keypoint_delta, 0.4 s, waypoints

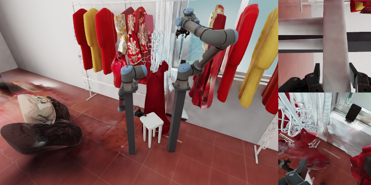R 470 296 1656, -2 88 48, 100 -1 6, 88. L 76 1347 1515, 88 0 -48, 0 -100 1, 47. Camera 1756, -1 52 85, 100 2 0

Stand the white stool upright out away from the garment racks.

L499500503499546500499452501
